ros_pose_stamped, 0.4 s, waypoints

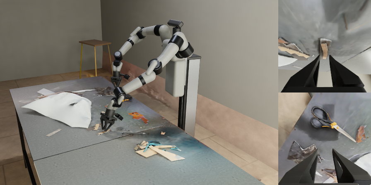R 366 -281 112, 0 -1 -100, 56 83 -1, 41. L 595 252 25, 38 12 -92, -37 93 -3, 26. Camera 907 1765 829, -32 -88 -34, -94 34 0
right_pose: {position: {x: 0.3662, y: -0.2813, z: 0.1119}, orientation: {x: 0.296, y: 0.955, z: -0.005, w: 0.001}}
right_gripper: {position: 0.0408}
left_pose: {position: {x: 0.5952, y: 0.2523, z: 0.0245}, orientation: {x: -0.186, y: 0.962, z: 0.022, w: 0.199}}
left_gripper: {position: 0.0264}

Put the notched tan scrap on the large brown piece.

right_pose: {position: {x: 0.3664, y: -0.2813, z: 0.1113}, orientation: {x: 0.296, y: 0.955, z: -0.005, w: 0.001}}
right_gripper: {position: 0.0412}
left_pose: {position: {x: 0.5927, y: 0.2511, z: 0.0325}, orientation: {x: -0.188, y: 0.961, z: 0.022, w: 0.200}}
left_gripper: {position: 0.0276}
